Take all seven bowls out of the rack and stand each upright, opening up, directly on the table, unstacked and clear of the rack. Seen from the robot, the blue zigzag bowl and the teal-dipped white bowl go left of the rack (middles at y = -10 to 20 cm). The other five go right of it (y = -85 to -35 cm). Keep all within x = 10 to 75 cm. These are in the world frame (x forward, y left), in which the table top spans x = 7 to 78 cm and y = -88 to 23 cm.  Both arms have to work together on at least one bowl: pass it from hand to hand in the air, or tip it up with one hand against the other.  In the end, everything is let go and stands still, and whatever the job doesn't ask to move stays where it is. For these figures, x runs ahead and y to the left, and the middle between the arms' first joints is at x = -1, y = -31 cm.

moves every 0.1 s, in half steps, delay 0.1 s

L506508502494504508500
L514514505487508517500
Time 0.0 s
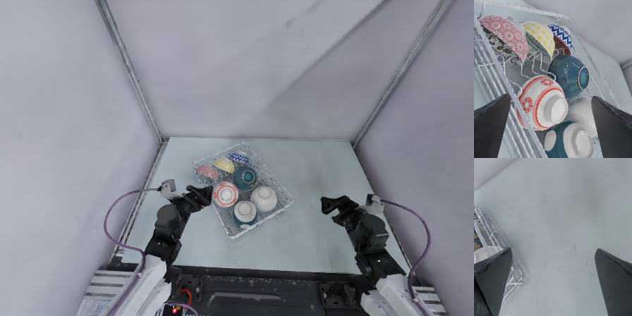C550 R587671337509523597585549481084 L465662348522510597577437489084

L533512513479516529500
L553498522476524537500
L577478530474536545500
L590474536472542553500
L602480533471550557500
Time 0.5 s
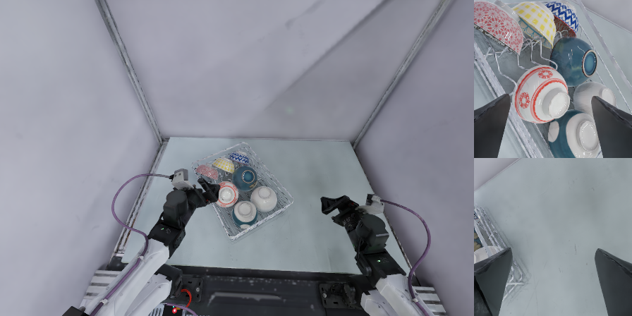C550 R587671337509523597585549481084 L474661353531529591586451487084

L609490525471554561500
L611506511469558562500
L612508503471560561500
L612518495473564561500
L612526487473566561500
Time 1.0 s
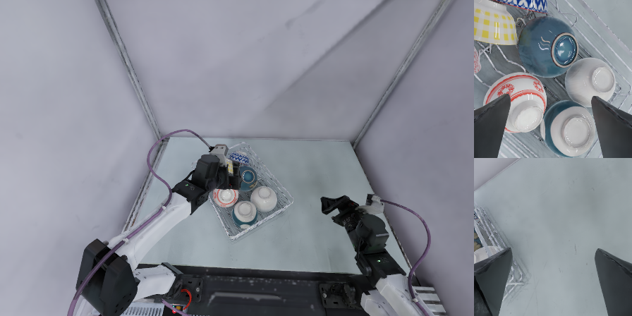C550 R587671337509523597585549481084 L497659360543556571590478463084

L613534479477566557500
L615532475479566555500
L609544471484562547500
L603554473486556541500
L577566474487544531500
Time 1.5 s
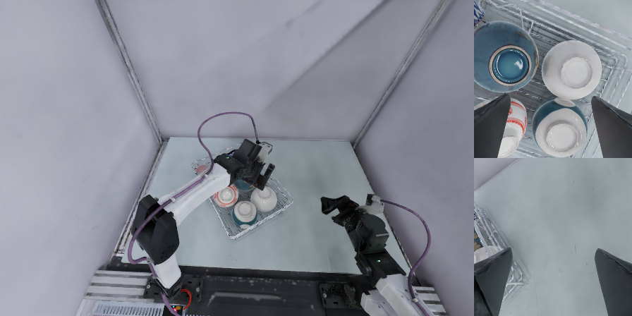C550 R587671337509523597585549481084 L522668359543578545573499431084

L561568479489534523500
L535556484493522514500
L521540487496516508500
L516516491498510502500
L514504493500508498500
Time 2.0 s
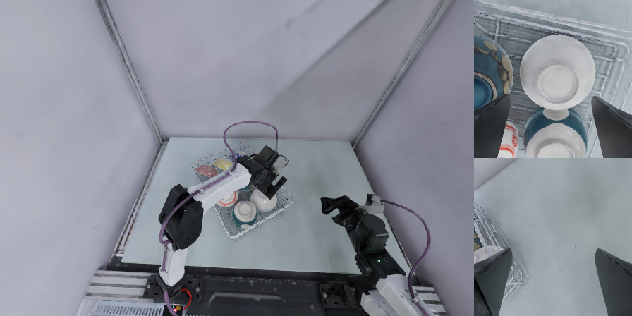C550 R587671337509523597585549481084 L526678358540584537566502425084

L514504493500508498500
L514502493500506498500
L514504493500506498500
L514504491498506498500
L512504493498506498500
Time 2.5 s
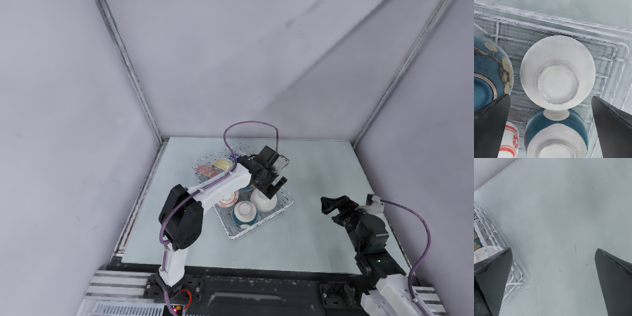C550 R587671337509523597585549481084 L527678357540584537565502424084

L508504494
L506504498
hold
hold
hold
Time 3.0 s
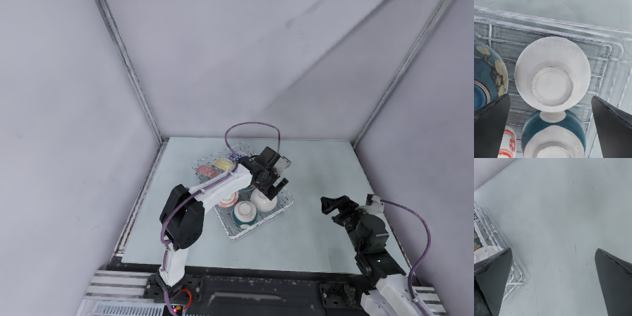C550 R587671337509523597585549481084 L528679357542584535563501423084

L500496502
L500496502
L500496502
L500496502
L500496502
L500496502
L500496502
L500496502
L500496502
L500496502
L500496502
L500496502
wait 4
L500504502502500500487
L504508506504500498487
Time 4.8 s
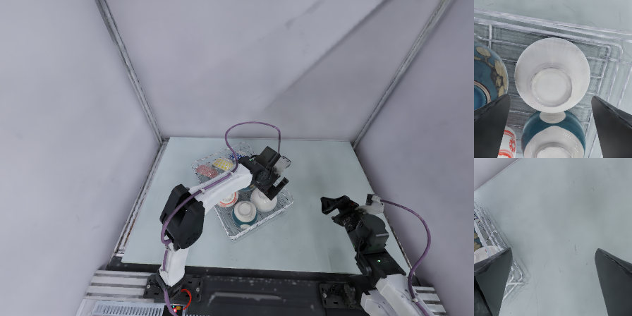C550 R587671337509523597585549481084 L528678357542583536563501423076

L504518506504500498490
L502528506
L498542502
L496552500
L496550500
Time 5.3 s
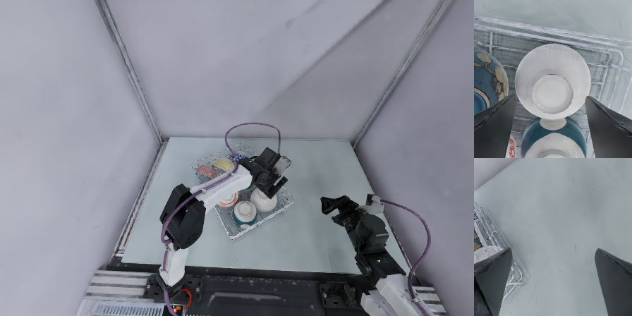C550 R587671337509523597585549481084 L529680358544582537563502423071

L498546502
L496542500496500504500
L496538500
L494534498
L494530496
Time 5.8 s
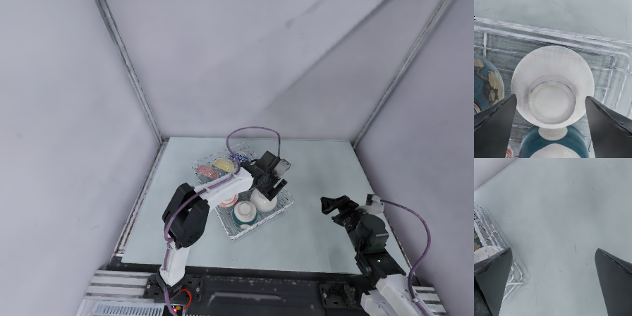C550 R587671337509523597585549481084 L530685358543583537563501422071

L492524496498500502493
L492522496498500502493
L490522494498500502491
L490518494
L490516494498500502494
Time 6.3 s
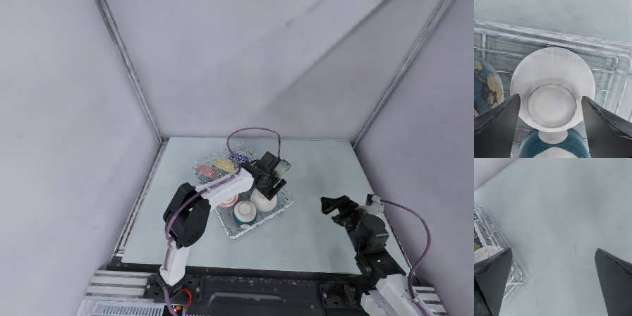C550 R587671337509523597585549481084 L530686358543582537563502422061

L492510496
L494504498498500502494
L494502498498500502494
L494502496498498502492
L492502496498498502493
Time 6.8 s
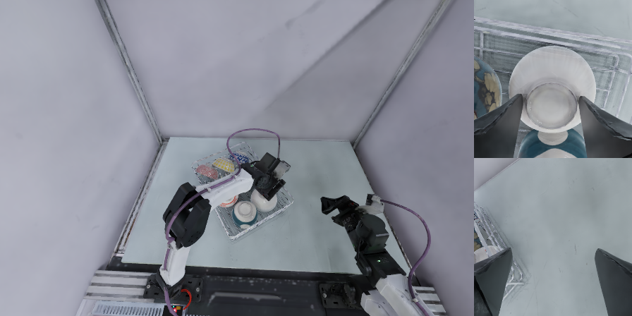C550 R587671337509523597585549481084 L530686358543582537563501422056

L492502496498498502491
L492504496498498504492
L492502496498498504489
L492502496498498504489
L490502496496498504482
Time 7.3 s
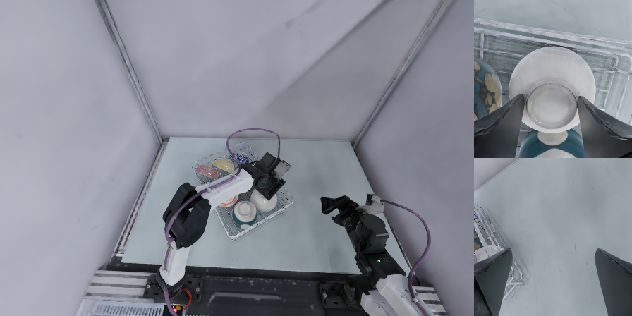C550 R587671337509523597585549481084 L530686358544582537563501422055

L490500496496498504482
L492498494496498504482
L490496494
R498498500 L492494494
R496494502502498500500 L492490494
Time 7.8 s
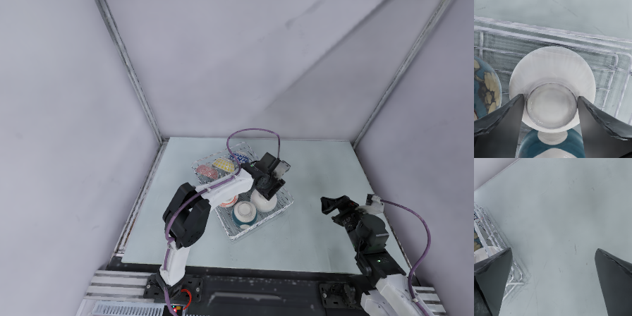C550 R587671337509523597585549481084 L530686358543583536563501422055

R486484509506492500496 L490488492496500504490
R477474513510486500495 L485486489494500506490
R459454526518476499492 L485464487492500506490
R444432535528466497495 L485444487492500504490
R424410548536456494492 L495406488494500496490
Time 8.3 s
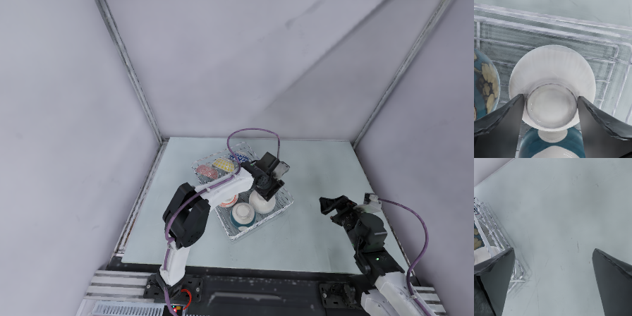C550 R584672338502524597585550486076 L527685355539586532563501422055

R412390554544448494494 L510376494495500486490
R403372559550442492490 L520354501490498466490
R397362557558438491494 L526346507484494449490
R392362549562436489491 L517360523469488429490
R390366541563434487494 L506372536458482416490
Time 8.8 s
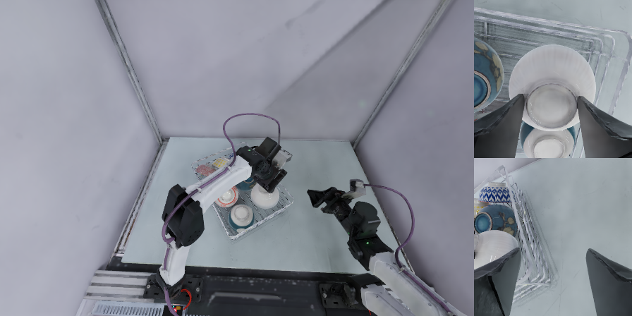C550 R567664348470511595585548522063 L528666357551582525565481426055

R391372533567434487490 L498384550450478404490
R391376527569434485494 L501386556447476396490
R395392517571434485491 L509388558449478392490
R396402509573434483494 L510394552451482392490
R404416502571438485492 L512394541457488400490
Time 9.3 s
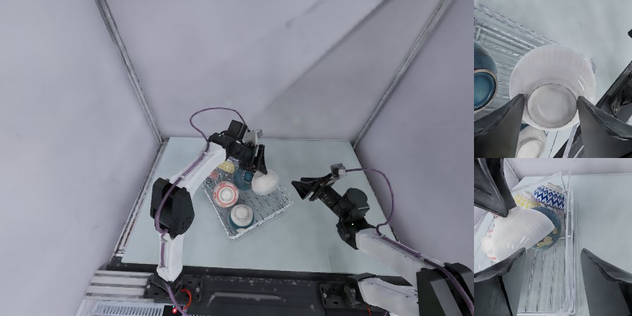C550 R552656354440494580574535558051 L521659369577561517562434457055

R410430498569440485495 L510392538463490404490
R424442494563448485500 L507390530472494413490
R436452493557456487500 L505392524478496419490
R452458492548468490500 L501392520485498427490
R464462494540476494500 L497392516489500432490
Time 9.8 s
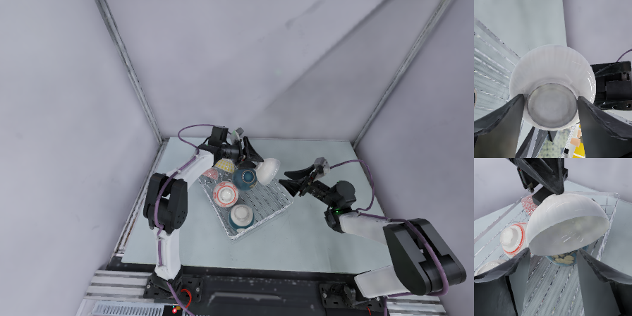C550 R539655356419483556554515583046 L521656377593531519533406489055

R478462495532484497500 L493400512491502438490
R486462497526490499500 L488414511491502444490
R490464498522494499500 L486434509492502454490
R494466500520496499500 L486452507492502460490
R494468502518498499500 L488460505497502470490
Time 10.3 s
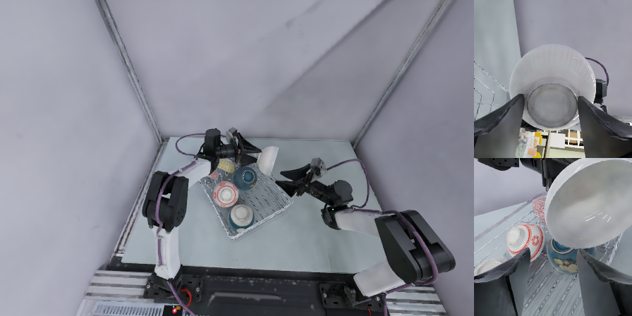C550 R537654355416481550549509587046 L520650381597509523508400504055

R494470504516498499500 L490462500503504476490
R496474504514500499500 L492460496509504484490
R498484502510500500500 L492462494513504487490
R498494500 L492468494514504489490
L492472492514504491490
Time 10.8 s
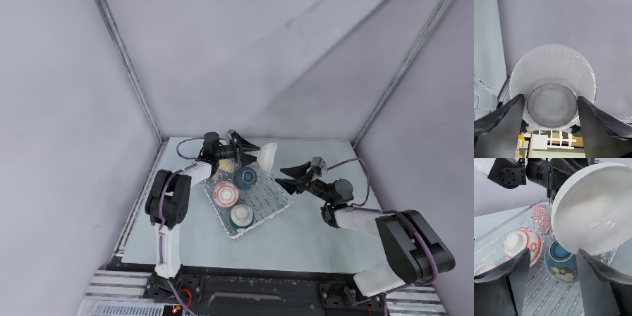C550 R536650355415477547548502588046 L519648382597502523500400508055

L492474494512504493490
L492476494512504493490
L492478494512504495490
L494480496510502496490
L496486498508502498490
